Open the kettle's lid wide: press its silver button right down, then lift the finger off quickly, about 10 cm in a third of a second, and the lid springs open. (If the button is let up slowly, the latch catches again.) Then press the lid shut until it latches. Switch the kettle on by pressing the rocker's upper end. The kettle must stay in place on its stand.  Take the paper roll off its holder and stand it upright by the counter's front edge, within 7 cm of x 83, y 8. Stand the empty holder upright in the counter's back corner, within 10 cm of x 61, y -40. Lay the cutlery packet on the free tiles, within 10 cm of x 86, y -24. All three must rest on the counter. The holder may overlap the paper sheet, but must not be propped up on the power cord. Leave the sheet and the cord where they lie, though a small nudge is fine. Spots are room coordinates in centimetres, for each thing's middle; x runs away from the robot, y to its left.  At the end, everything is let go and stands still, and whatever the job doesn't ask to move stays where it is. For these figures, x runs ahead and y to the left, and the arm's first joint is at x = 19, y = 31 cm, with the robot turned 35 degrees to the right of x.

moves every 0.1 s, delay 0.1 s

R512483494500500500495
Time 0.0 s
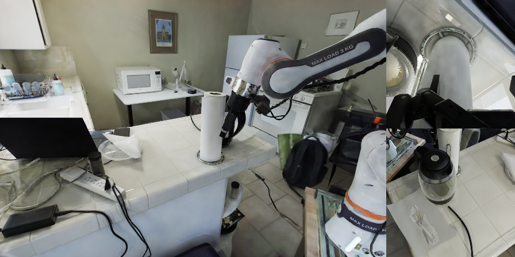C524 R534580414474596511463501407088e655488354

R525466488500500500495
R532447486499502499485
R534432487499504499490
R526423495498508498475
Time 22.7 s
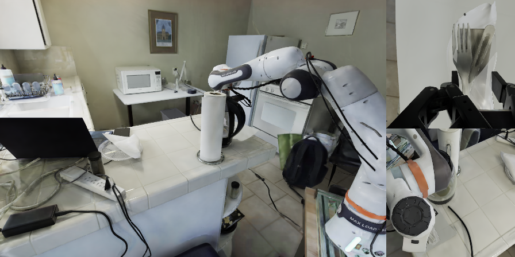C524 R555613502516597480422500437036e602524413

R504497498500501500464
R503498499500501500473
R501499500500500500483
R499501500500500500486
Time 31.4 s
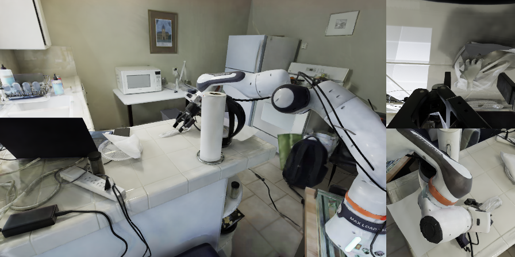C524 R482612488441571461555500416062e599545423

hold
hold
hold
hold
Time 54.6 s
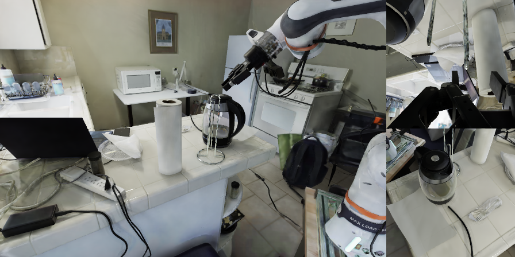C524 R532537427433574502497500400045e663491343

R506503498
R503501499
hold
hold
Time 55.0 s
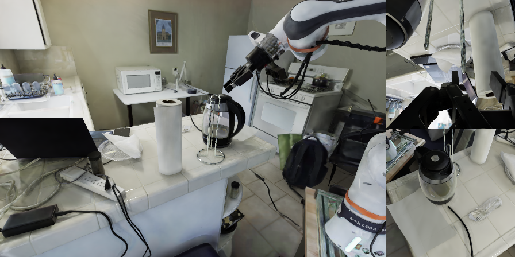C524 R534538425433574501497499400045e665492343

R500500503
R499501503
R499500502
R499500502
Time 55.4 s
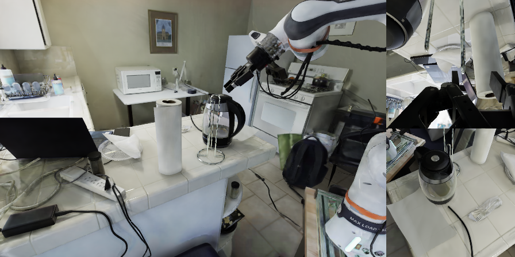C524 R534538426433574502497500400045e665492343

R498500502
R498500502
R498500502
R498500502
R488511504
R478522506
R472529506
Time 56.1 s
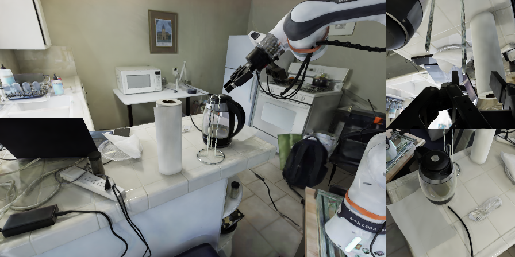C524 R533540426433574503497500400045e664491345

R468533504
R467533502
R475522500
R484512500
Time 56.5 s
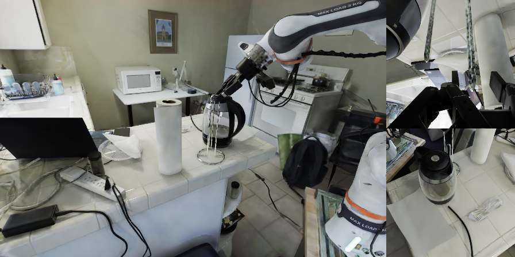C524 R525550428435576503495500400045e659489349

R493501500500498503500
R497494500500498503500
R498493499500498503460
R498493499500498503460
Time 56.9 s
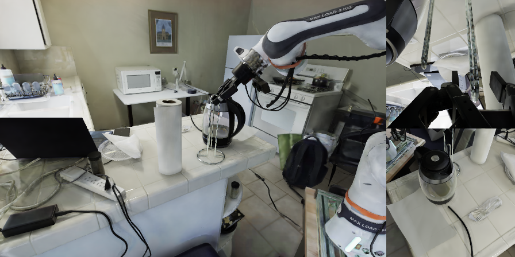C524 R524551428435576503495499400044e657489351

R498493499500498503460
R498493499500498503467
R498493499500498503476
R499494500501498502485
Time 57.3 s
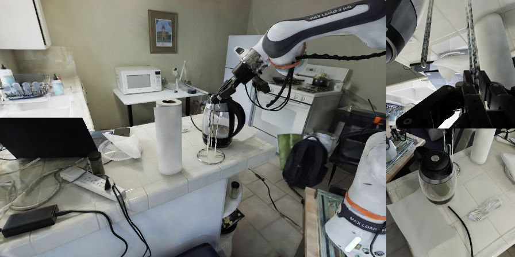C524 R523551428434575502495499400010e657489351

R500496500501499501495
R501497500
R501497500
R501497500
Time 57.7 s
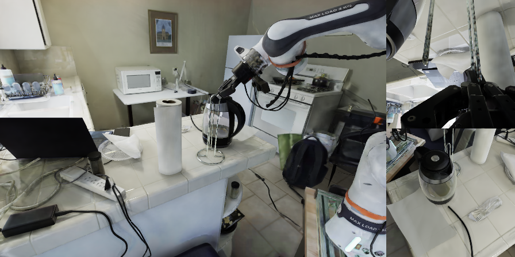C524 R523550428433574502497500400004e657489351

R501497500
R501498500
hold
hold
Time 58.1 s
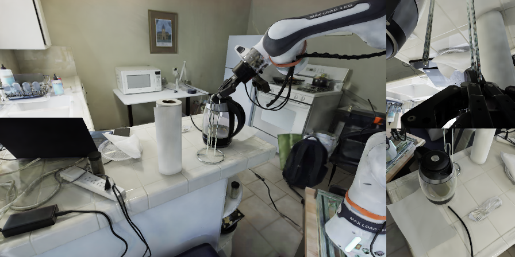C524 R523550428433574502497500400004e657489351

R497490495
R494480491
R488462485
R485448481
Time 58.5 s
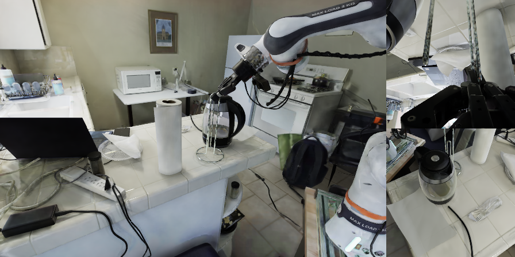C524 R522547426432574502498501400004e657489350

R489459486
R494475494
R499493501499502498496
R501502505498502497496
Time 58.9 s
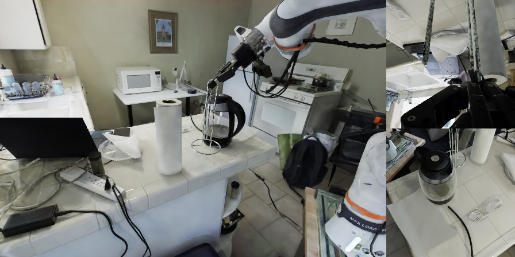C524 R518534421431572502499501400004e658489348

R501504506499502497496
R500504505499502497496
R499503505499502498496
R498501503
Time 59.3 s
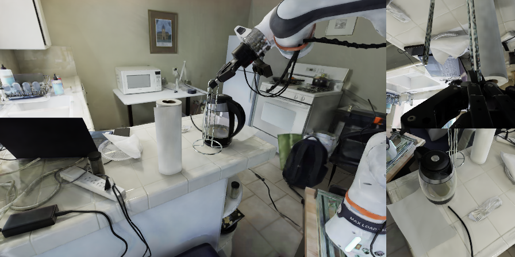C524 R519535421432573502498501400004e658489348

R498500503
R498499502
hold
hold
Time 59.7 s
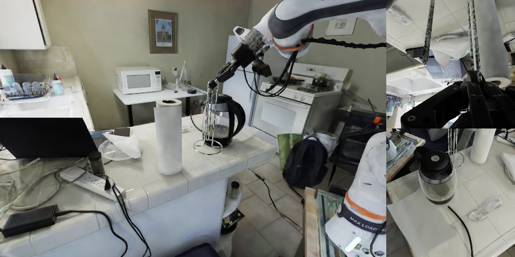C524 R519535423433574502497500400004e657489348

R499500498
R500500497
R500500497
R500500498
hold
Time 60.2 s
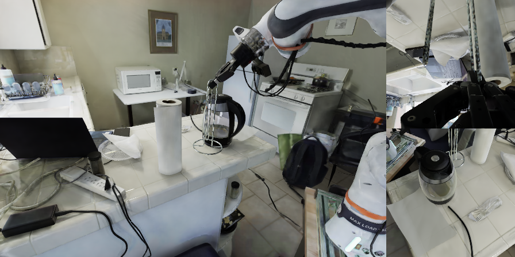C524 R518535422433574502497500400004e657489349

hold
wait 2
R487500505500503500496
R473500510500505500496
R463500514500507500496
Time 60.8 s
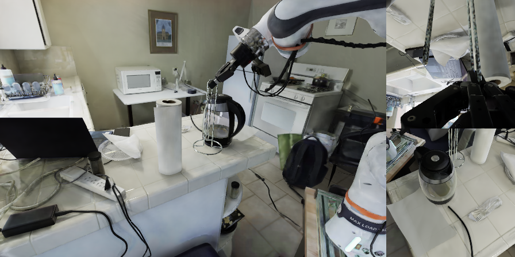C524 R518535422433574502496499400004e656489349

R455500523501508500496
R452501530501509500496
R455501534501508501496
R458500540501509501496
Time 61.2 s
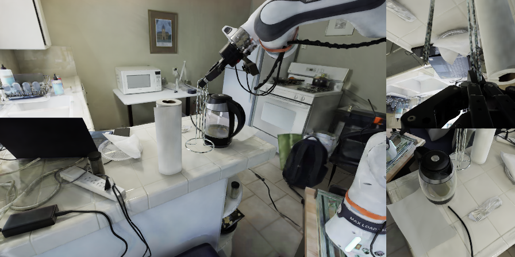C524 R507535428434575507488499401004e647488355

R461499545501509501496
R465498545501509501496
R467498547501509501496
R469498549501509501496
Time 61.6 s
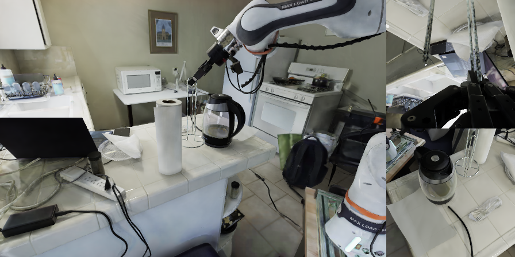C524 R499536438435575512481499402004e639488362

R470498549501508501496
R474498552501508502496
R477498554501509502496
R480498556501509502496
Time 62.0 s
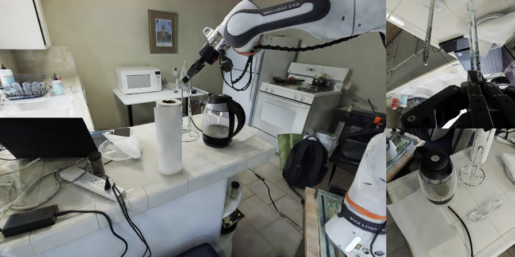C524 R494536451437575518473500404004e630489369

R485497542501507502496
R489497542501506502496
R493497544500507502496
R497497550501508502496
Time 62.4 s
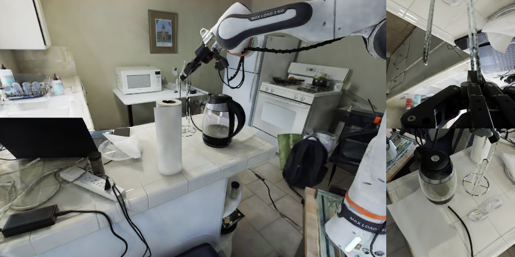C524 R491536464438575523465500406004e624492376

R498498541501506501496
R502499542500506501496
R505499543500507501496
R510499547500508501496
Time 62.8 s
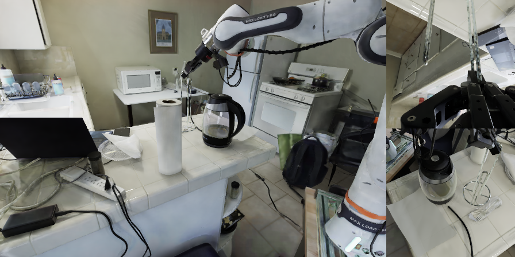C524 R492536475439574527459500409004e622493379

R508499538500506500496
R511500537500505500496
R514500538500505500496
R518501541499506500496
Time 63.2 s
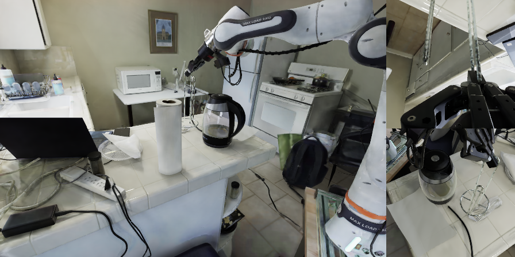C524 R497535487441574532452500412004e620495383

R522501545499506500496
R524501545499506500496
R522501543499505500496
R522501542499504501496
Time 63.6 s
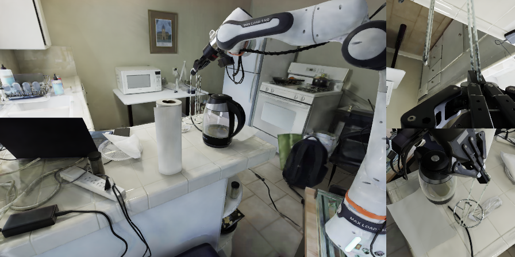C524 R504536498444574536447500415004e620496386

R522501542500504501496
R521501540500503501496
R521502541499503501496
R521501541499502501496
